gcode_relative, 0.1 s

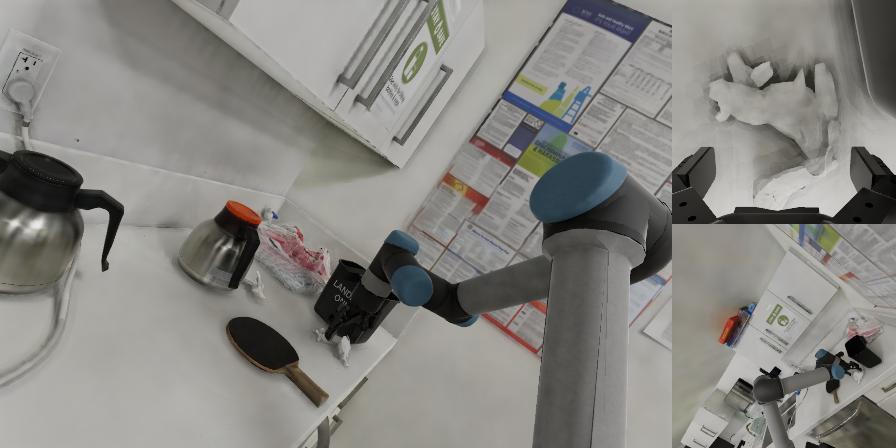R 641 -167 39, 4 -12 -99, 0 -99 12, 85. Camera 52 648 430, 70 -69 -16, -52 -66 55

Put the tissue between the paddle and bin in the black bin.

G91 G1 X0.0 Y0.0 Z0.0 A0.0 B0.0 C0.0 S84.8
